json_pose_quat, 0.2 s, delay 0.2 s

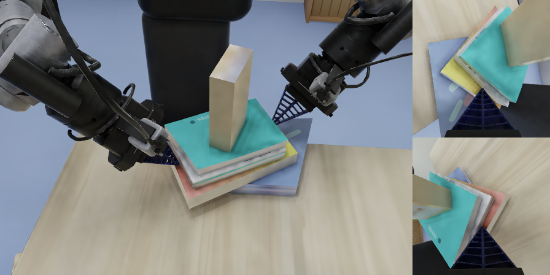R 242 -13 72, -11 67 -73, 73 -45 -52, 0. L 129 167 77, 29 -62 -73, -35 -78 53, 0. Camera 694 79 571, -72 -6 -69, -8 100 0
{"right": {"position": [0.242, -0.013, 0.072], "rotation": [0.351, -0.845, -0.392, -0.097], "gripper": 0.000}, "left": {"position": [0.129, 0.167, 0.077], "rotation": [0.312, 0.921, -0.122, 0.197], "gripper": 0.000}}

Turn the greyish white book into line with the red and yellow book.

{"right": {"position": [0.241, -0.007, 0.074], "rotation": [0.357, -0.841, -0.396, -0.096]}, "left": {"position": [0.129, 0.166, 0.078], "rotation": [0.311, 0.922, -0.115, 0.203]}}
